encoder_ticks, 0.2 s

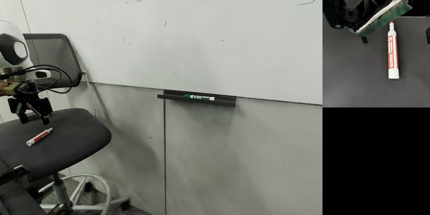R joints 33 16 11 -143 -12 159 27, 318 337 30, 0 0 -100, 48 -88 0, 88. Camera 157 -378 302, 75 55 -36, 58 -81 -2
2425,2233,2177,417,1908,3855,2357,88

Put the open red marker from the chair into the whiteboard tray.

2426,2241,2174,422,1904,3858,2359,85
